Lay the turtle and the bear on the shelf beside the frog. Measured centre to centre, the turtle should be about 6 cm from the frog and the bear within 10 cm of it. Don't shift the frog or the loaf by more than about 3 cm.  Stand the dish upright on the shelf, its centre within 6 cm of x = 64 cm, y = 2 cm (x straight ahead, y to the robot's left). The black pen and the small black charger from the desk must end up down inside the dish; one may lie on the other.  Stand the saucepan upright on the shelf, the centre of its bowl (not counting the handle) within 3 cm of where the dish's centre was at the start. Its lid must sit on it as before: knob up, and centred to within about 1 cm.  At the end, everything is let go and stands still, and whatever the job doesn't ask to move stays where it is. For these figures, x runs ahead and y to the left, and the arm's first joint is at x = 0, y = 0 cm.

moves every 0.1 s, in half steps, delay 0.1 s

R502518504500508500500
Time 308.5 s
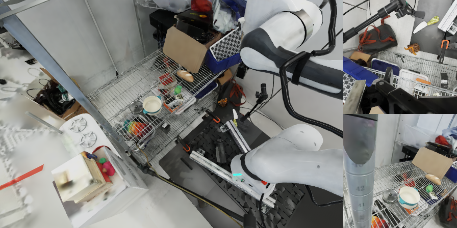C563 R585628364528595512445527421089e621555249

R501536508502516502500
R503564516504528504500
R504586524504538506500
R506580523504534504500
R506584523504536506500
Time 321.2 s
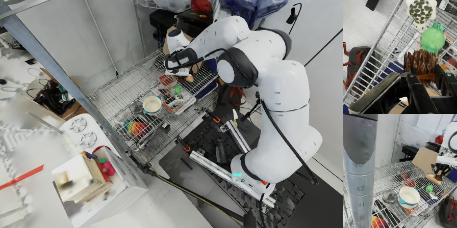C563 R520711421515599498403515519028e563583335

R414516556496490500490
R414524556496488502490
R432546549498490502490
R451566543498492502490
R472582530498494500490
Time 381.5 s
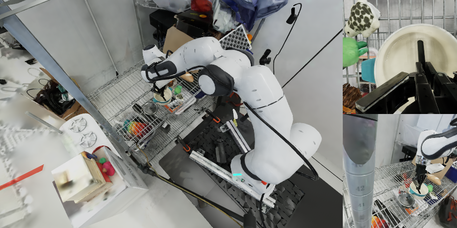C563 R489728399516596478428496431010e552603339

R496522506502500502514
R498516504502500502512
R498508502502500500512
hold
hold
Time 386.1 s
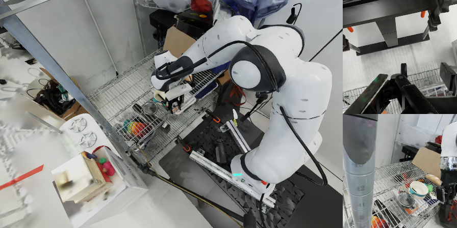C563 R513708355521589459414497449053e566569322

R514492419494514506505
R507492436496512506500
R505492432496512506507
R505492428495514508507
R508494418495514508507
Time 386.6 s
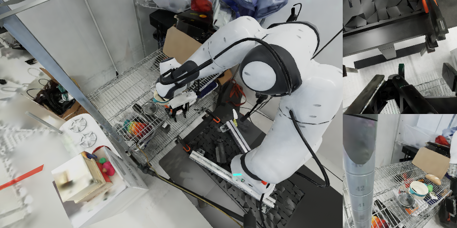C563 R519708341521586454411497454064e569564317

R502494438497512508500
R505492436498512506500
R503492432498514506500
R504492422496514506500
R498492440498512506500
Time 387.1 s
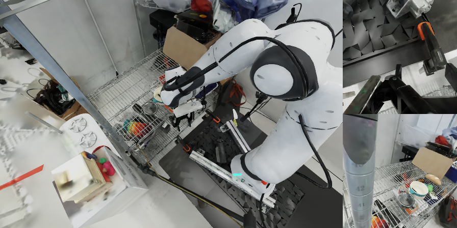C563 R525708326519584449409497460065e571560312

R498492438498512506500
R497492434498514506500
R500494422496514504500
R494494439498512506500
R494494437500512504500
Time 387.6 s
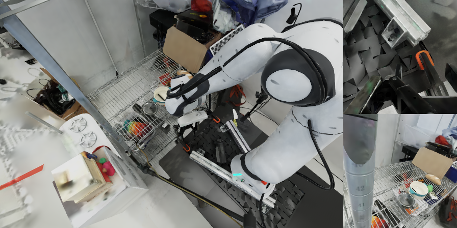C563 R530709312518581444406497465065e573557307

R493494433500512506500
R496494421498514504500
R490494439500512506500
R490494439500512504500
R491494435500512504500
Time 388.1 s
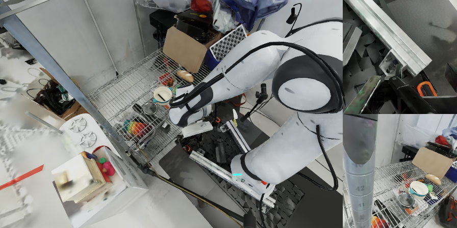C563 R535709298517578440404498471065e575554302

R491494423498512504500
R486496441500510506500
R488496439500510506500
R487496435500512506500
R489496423498512506500
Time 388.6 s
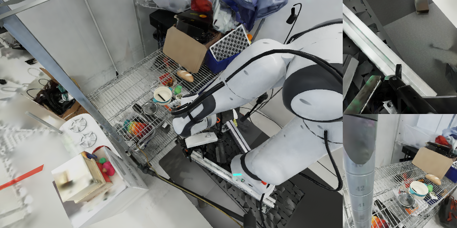C563 R539709283515575436403500477065e576553297

R486496441500508506500
R486498439500508506500
R485500435498510506500
R485502423496514506500
R482502441496510506500
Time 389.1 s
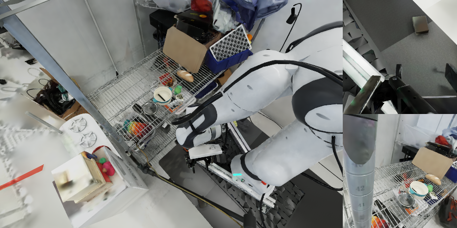C563 R543710269513572432401502484065e575552293

R482508441497508508500
R478512442499506508500
R476516440499504510500
R476518444499502508500
R473516456499502508500
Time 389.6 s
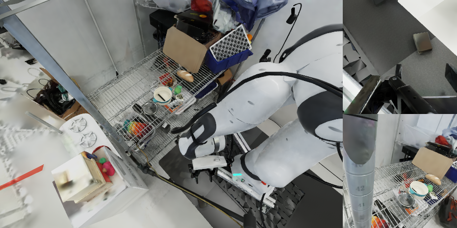C563 R546711258511571431401503488065e574552290

R468516464497502508500
R464518469497502510500
R464518471497502510500
R464518473497502510500
R462516473497502508500
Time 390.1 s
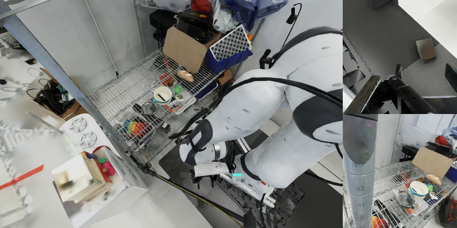C563 R548714253510571430401503489065e570553291

R462516475497502508500
R460516475497500508500
R458514477497500510500
R453510479497500510500
R451506483497502510500
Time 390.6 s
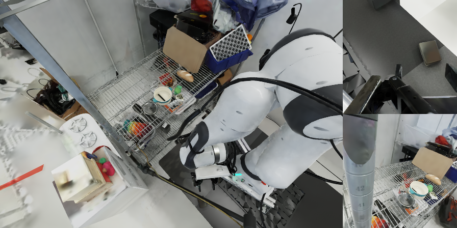C563 R549716250511571430401504489065e568555292

R451504486497502510500
R451504488497502510500
R451502488497502510500
R451502488497502510500
R459502491497500508500
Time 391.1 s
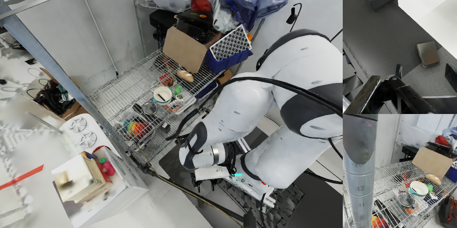C563 R546716250509571430401502489065e566555293

R472502494
R486502497
hold
hold
R504500502
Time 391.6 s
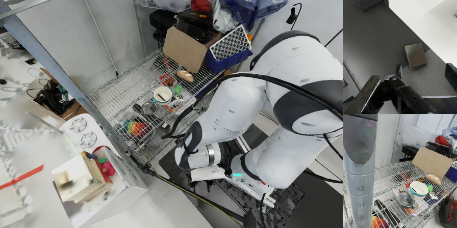C563 R542717248508570429401500489065e564557294

R504498502
R504498502
R504498502
R504498502
R504498502
R504498502
R504498502
R505514486
R506530470
R510550451500498500500
R513564435
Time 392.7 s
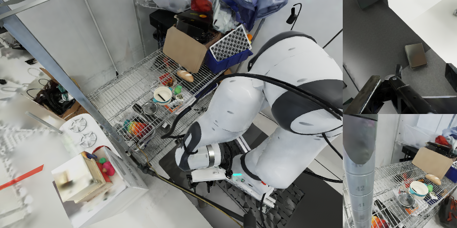C563 R543719247506571430401498490065e561559296

R509564434498494498500
R502558440496496498500
R495546454
R492536465
R492526477
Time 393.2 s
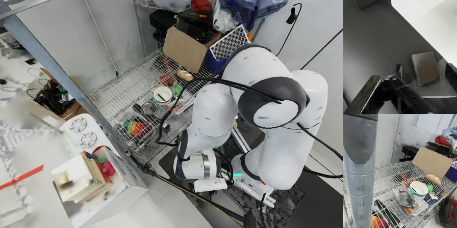C563 R546726238508571430401499488065e551567301

R491518485
R493514489
R493510491
R494510494
R494510494
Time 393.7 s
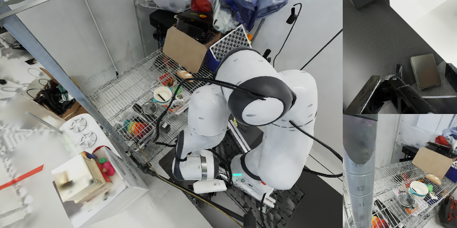C563 R545728237508570429401499488065e548570303

R496508494500498498460
R498508496500500498460
R500506498500500498460
R500504502500502498460
R500500502500502498460
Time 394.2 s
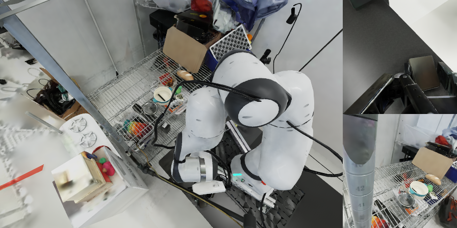C563 R545729236509570430401499487035e547571302

R500500504500500500465
R500500504500500500465
R500500502500500500465
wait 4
R501484516
R502470530
R503452546
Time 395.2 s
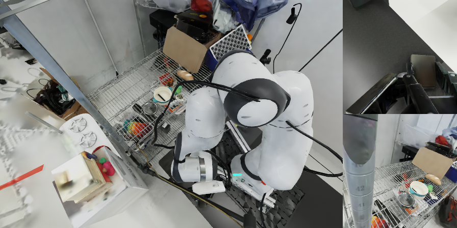C563 R544729237509571430401500487035e548570302

R506434559
R509438543
R514450527
R519464509
R520474499
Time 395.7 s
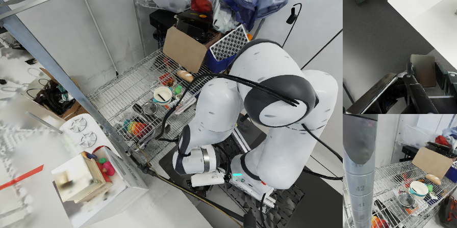C563 R543723245507571430401499489035e556563300

R518480495
R512484495
R504488496
R500492498
R498496500
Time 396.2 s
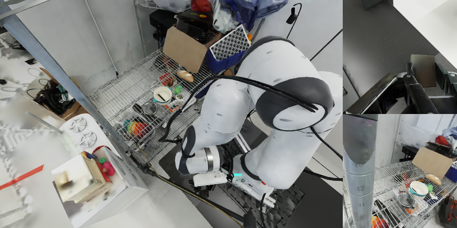C563 R545721244509571430401500487035e559561297

hold
hold
R498502498
R498504498
R498504498
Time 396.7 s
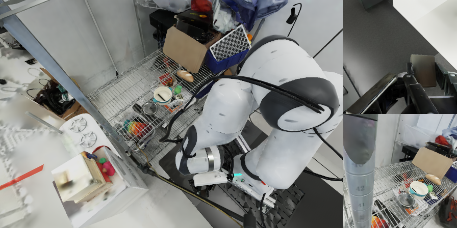C563 R545720244509571430401499487035e560559297

R498504498
R498504498
R498504498
R498504498
R493490518500502498490
R487476537502504498490
R477466565504508498490
R470458586508512501490
R469456596510514501490
R471458598512516499490
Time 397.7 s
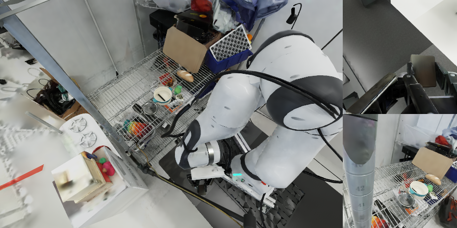C563 R542717254507571430400501491035e565557296

R473460598512518497490
R473464596512520497490
R479472571510514499490
R475474570508514499490
R471474574508514499490
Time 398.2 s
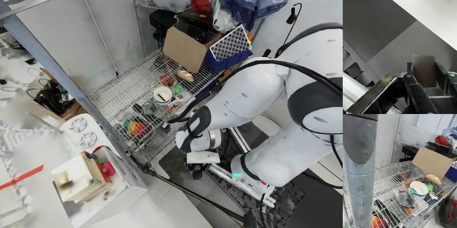C563 R537713269502576435400503500035e573553294

R464472586508514497490
R469476568506512498490
R467476570506512498490
R467478574508512499490
R464476586508514499490
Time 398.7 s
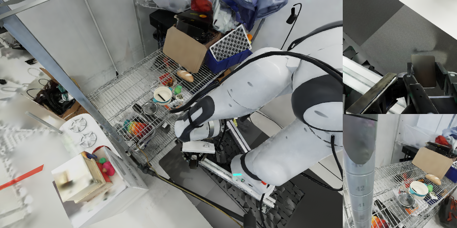C563 R532710282499579438400504507035e576552294

R471478568506512500490
R469478572506512500490
R469478576506512498490
R464478586508514497490
R469480566506512498490
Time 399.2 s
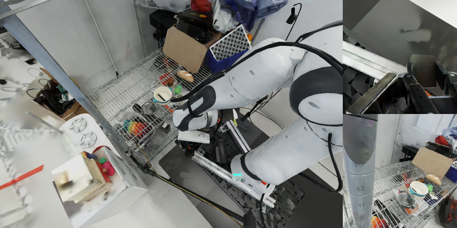C563 R527708296495582442401505515035e578552296

R467482570504512498490
R467484574504512498490
R462486586506514498490
R469490568504512498490
R467492570504512498490
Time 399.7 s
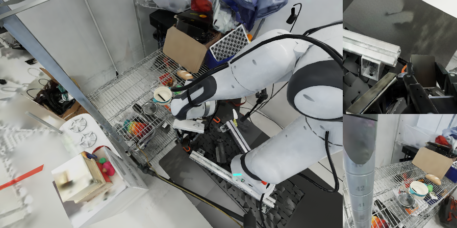C563 R522705310492585447403505523035e579552298

R467494574504512498490
R460494585504514496490
R467496568502510498490
R467496570502510498490
R465498576504512498490
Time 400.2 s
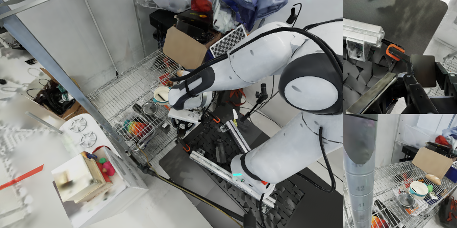C563 R517704323489587451404505529035e578554302

R460498587504514496490
R467498568504510498490
R467500572504510498490
R465500576504512496490
R462500588504514496490
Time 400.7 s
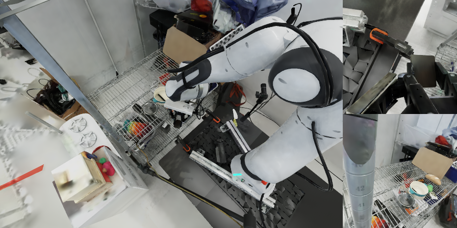C563 R513703336487589456407505536035e576556307

R467500570502510498490
R465502572502510498490
R464504578504510496490
R460504587506512496490
R467504568504510498490
